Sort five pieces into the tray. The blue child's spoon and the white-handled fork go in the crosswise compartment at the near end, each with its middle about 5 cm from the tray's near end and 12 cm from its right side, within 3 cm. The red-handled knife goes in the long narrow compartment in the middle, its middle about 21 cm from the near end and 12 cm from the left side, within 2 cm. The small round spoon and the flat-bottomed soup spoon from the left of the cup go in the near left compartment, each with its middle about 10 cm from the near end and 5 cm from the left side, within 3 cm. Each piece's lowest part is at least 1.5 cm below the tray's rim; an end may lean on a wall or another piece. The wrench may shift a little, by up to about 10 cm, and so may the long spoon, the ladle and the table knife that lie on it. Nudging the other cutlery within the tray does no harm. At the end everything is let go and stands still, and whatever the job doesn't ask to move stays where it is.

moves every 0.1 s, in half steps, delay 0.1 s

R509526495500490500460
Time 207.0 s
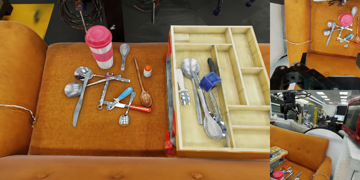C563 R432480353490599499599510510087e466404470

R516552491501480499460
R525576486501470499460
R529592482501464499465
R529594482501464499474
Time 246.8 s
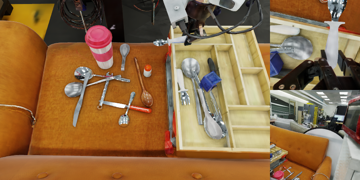C563 R543608354501600508483492598025e510442382

R581476524499526499490
R591476525499528499490
R578478518499522499490
R581480518499522499490
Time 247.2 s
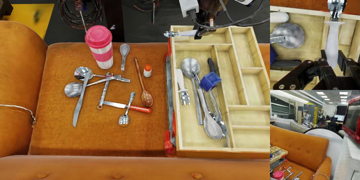C563 R552607359502600508494492599025e515442386

R577482516499522499490
R573486515499522499490
R569488513499520499490
R562490509499518499490
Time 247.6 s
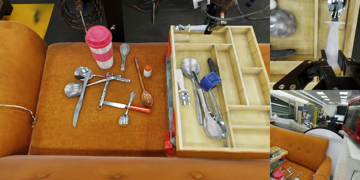C563 R561607364502600508502492600025e520442390

R547492501499514499490
R540498496499512499490
R536502495497510500490
R536506495497510500490
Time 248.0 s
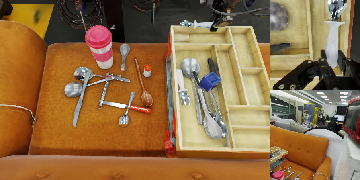C563 R565606366502600508507492599025e522442392

R537508496497510500490
R537508496497510497490
R537508493497508497490
R533506492497508497490
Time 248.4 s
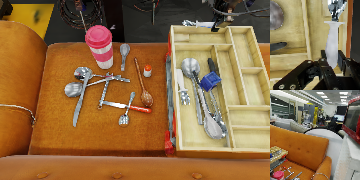C563 R567608368502600508510492599025e524444393

R530502489497506497490
R527498489497506497490
R527496489497506497490
R526496490497506497490
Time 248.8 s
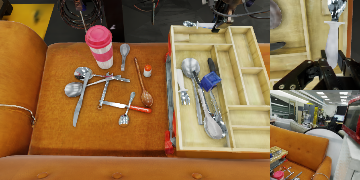C563 R568609368502600508511491599025e525445393

R526496490497504497490
R522496491
R513498494
R504500496
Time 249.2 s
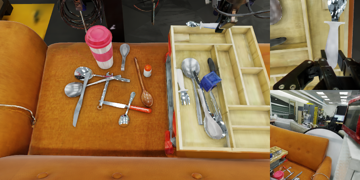C563 R571608367504600508513492599025e525445393

hold
R496502498
hold
hold
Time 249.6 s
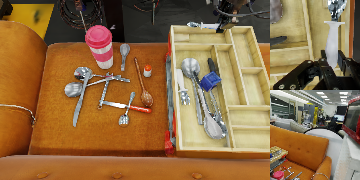C563 R571608366504600507513492599025e526446394

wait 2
R500524503500500503490
R498550507500502506490
R498570507500502506490
R501580507
R504572504
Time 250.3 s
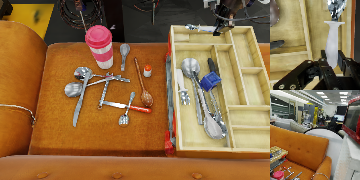C563 R570614368501600507514492599025e528449394

R508560500
R510542496
R510528496
R510516496
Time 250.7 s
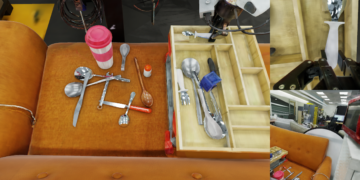C563 R570622369500600508514492599025e531457393

R509508495
R509504495496502498514
R506502495496502498507
R504502496499500499507
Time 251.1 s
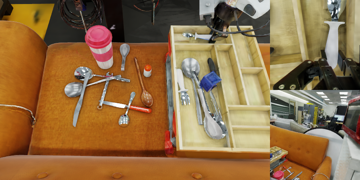C563 R571623369500600508514492599028e532458393

R503502497
hold
hold
hold
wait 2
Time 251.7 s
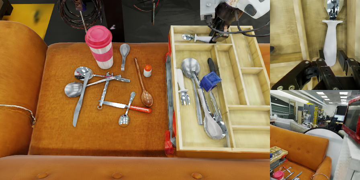C563 R572624368500600508514493599031e532459393

hold
R500482497
R499462496
R493426490
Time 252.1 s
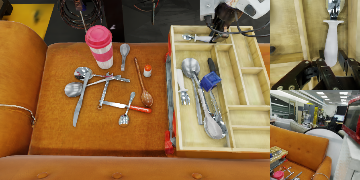C563 R572624368500600507514493599031e532458393

R487390482
R457394471501500501506
R429410464503498503506
R408432459504498504500
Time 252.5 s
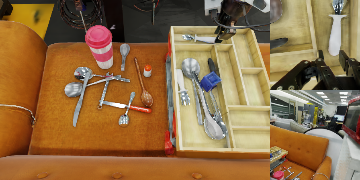C563 R572615362503600505515494599035e529452392

R399456460504498504500
R398470463504496504500
R404478463504496504500
R430478480504494504500
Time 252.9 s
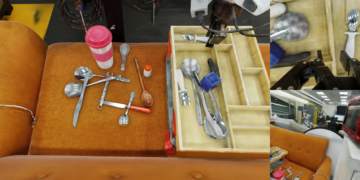C563 R560611353502600505518494598037e521447388

R434478479503494503500
R433478474501492504500
R424476467501494504500
R437476476503494503500
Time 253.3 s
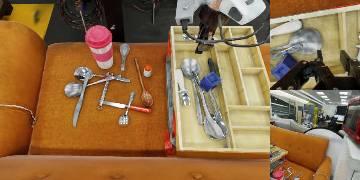C563 R550611347502600506518494598037e516447383

R433478474503494503500
R431480471503494503500
R422484465503494503500
R439484477503494503500
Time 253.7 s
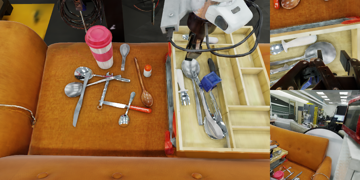C563 R541611340501600505519495598037e511447380

R438492473503494503500
R438500470503494503500
R431508463503492503500
R448508472504492502500e460508477
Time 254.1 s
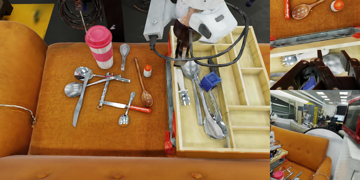C563 R532611334501600504519495598037e506447376

R446520468504494502500
R446532465504494502500
R442542460504494502500
R459534473504494502500
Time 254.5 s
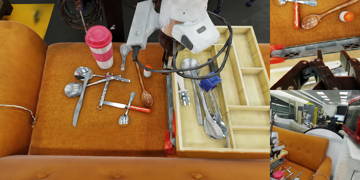C563 R523613328501600504519496598037e500450373

R459544470504494502500
R458550468504494502500
R452560462504494502500
R463546471504494502500
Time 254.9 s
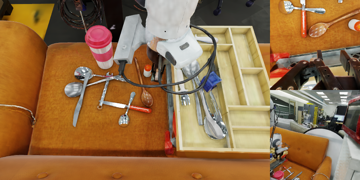C563 R516620323501600504519496598037e496456369

R462554470504494502500
R462562470503494503500
R459570467503494503500
R469556474503494503500
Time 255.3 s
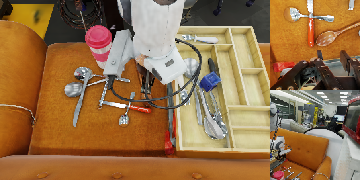C563 R509627318501600504520496598037e492463365

R470558476504494502500
R473554476504494502500
R473552476504494502500
R474548478504494502500
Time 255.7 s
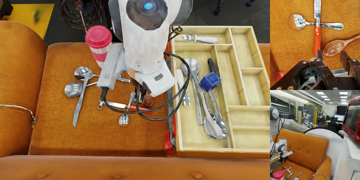C563 R504636314500600504520496598037e490472363

R478542482504494502500
R485536487504494502500
R492530491504494502500
R495526494504494502500
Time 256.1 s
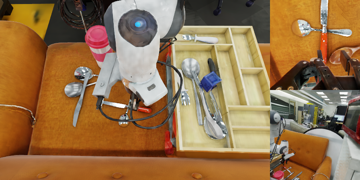C563 R501642312500600504521496598037e488478362

R496522496504494502500
R494522497504494502500
R493520498503494503500
R493518498503494503500
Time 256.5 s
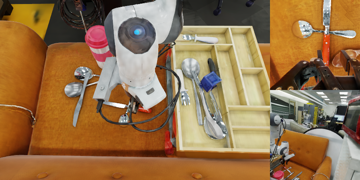C563 R501645311500600504521496598037e487482362

R494512500504492502500e487514498
R497508500504492502500e490508498
R497504500504494502500
hold
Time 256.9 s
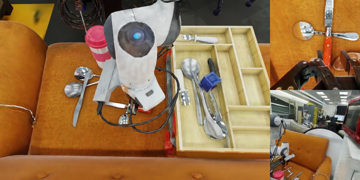C563 R500647311500600504519496598037e487484362

hold
R501500504
R501500504
hold
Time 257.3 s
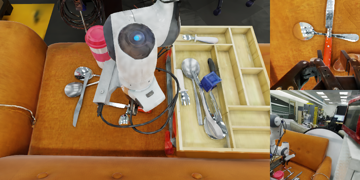C563 R500647311499600505517495598037e487484362

hold
hold
hold
hold
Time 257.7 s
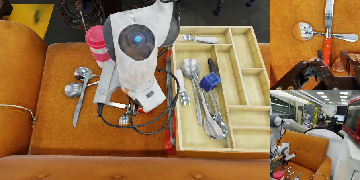C563 R500647311499600506517494598037e486484362

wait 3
R498518504500502500500
R497532508500504500500
R495542510
R497536506
R499534499497504500500
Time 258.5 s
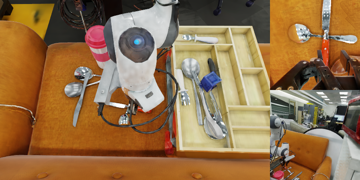C563 R500650313499600507519493598037e486487362

R500528492
R502524490
R502524490
R503524489
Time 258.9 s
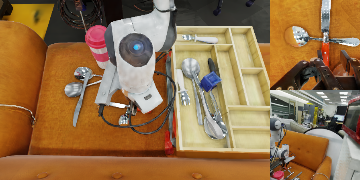C563 R499654313499600507520493598037e486491362

R502524487
R503518489
R502514490
R503512492
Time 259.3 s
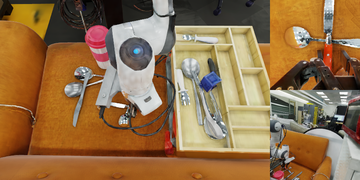C563 R500657312499600506520494598037e486494363

R502508493
R502504493
R502502496500500500463
R502502496500500500463
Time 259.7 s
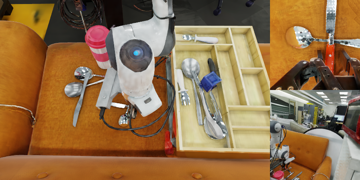C563 R500658312500600506520494598036e486495363

R501502499500500500466
R501502499500500500476
R501502501500500500484
R501502501500500500484
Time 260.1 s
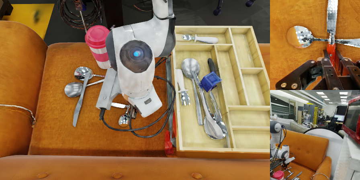C563 R500658311500600506520494598016e486495363

R501502501500500500484
hold
hold
hold
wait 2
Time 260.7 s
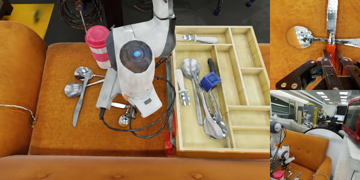C563 R500658311500600506521494598016e486496363

hold
hold
hold
hold
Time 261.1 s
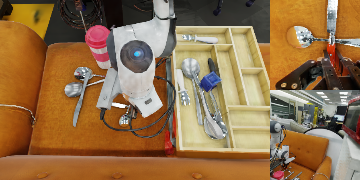C563 R500658311500600506521494598016e486496363

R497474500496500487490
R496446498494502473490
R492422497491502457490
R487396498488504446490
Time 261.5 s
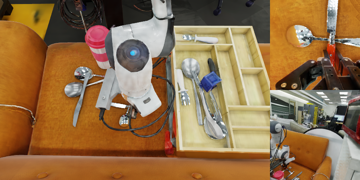C563 R501657311505600505520494598016e481495363

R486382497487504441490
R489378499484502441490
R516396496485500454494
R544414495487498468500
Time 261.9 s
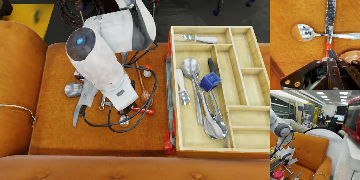C563 R498647310533595500522492597000e456491362

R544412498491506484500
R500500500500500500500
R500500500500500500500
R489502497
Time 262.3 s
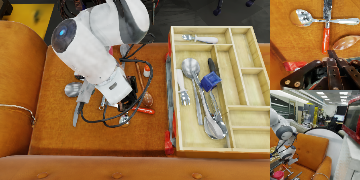C563 R501642310542591498522492597000e445490365

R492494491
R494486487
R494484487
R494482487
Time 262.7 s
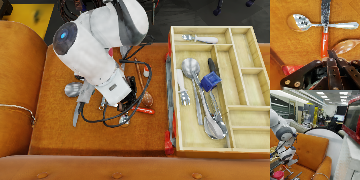C563 R501644311542591498523491597000e445491365

R495482488
R495482491
R497484494
R497486497
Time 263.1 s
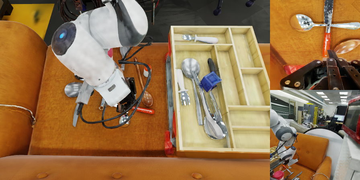C563 R500644310542591497523492597000e445491365

R500488500
R501492504
R502494509
R502496509
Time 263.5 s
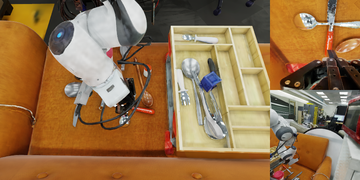C563 R500642308542591497523493597000e445491365

R501496507
R500498506
hold
hold
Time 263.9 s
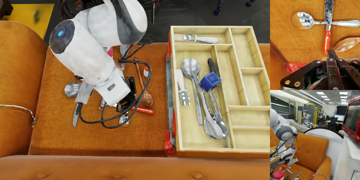C563 R501642309542591497523492597000e445490365

hold
hold
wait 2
R500506497502498514531
R500512497504496529531
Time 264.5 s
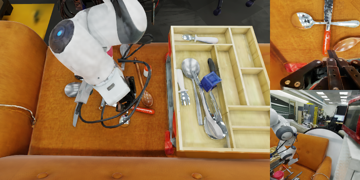C563 R500642310542591498523492597002e446489365

R503518494505494541528
R508516488503494548519
R511514476503494551510
R508514473502496550500
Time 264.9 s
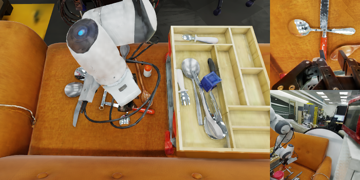C563 R500644312525597502521492597030e460486362

R505518473502496541500
R504522478501498531500
R501524480500498524500
R496524484499500514500
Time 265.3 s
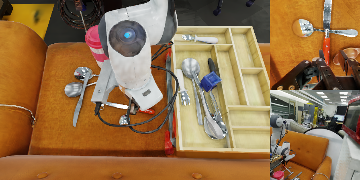C563 R501645310504600505520494598031e481483361

R498522486498500507500
R502522487
R505522490
R508522490
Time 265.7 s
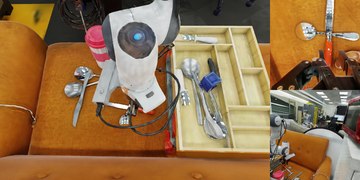C563 R500645309500600505520495598031e486483362

R510522491
R510522493
R509518495
R504512496
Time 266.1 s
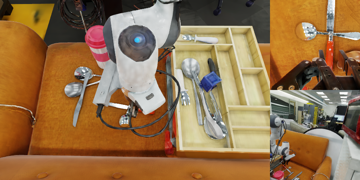C563 R501647309500600505521496598031e486485362

R500504497
R497498497
R496494498
R497494500
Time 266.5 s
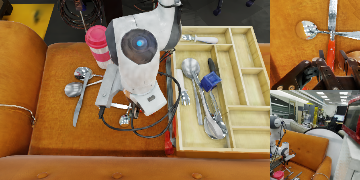C563 R501649308500600504520496598031e487487362

R500494503
R500496503
R500496503
R500496503
R500496503
R500496503
R500496503
R500496503
R500496503
R500496503
R501496504
R501496504
R501496504
R501496504
R501498504
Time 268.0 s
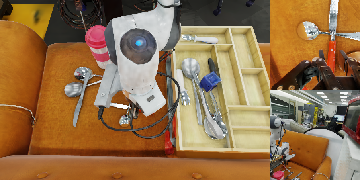C563 R501648308500600504520496598031e487487362

hold
hold
hold
hold
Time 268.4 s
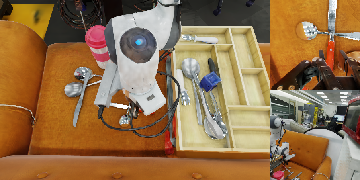C563 R501648309500600504520496598031e487486362

hold
R503504503503500500500
R505508506
R507508507
R508514506
R505518506
R504524507
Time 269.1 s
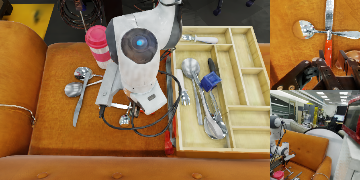C563 R502648310500600506520494598031e487486362

R503528506
R503534503
R503534500
R503536494
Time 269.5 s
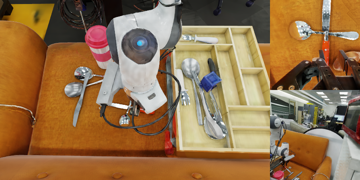C563 R502650312500600507520493598031e487487362

R505538490
R503538486
R505542485
R505544485
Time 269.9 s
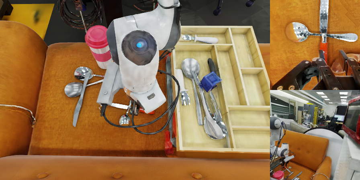C563 R502652313500600507520493598031e487489362

R505538485
R505538485
R505536485
R505534485
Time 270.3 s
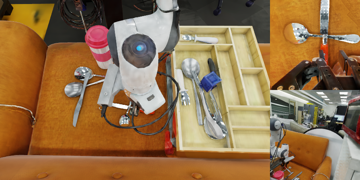C563 R502654313500600507520493598031e487491363

R505534485
R505534485
R505534485
R505534487
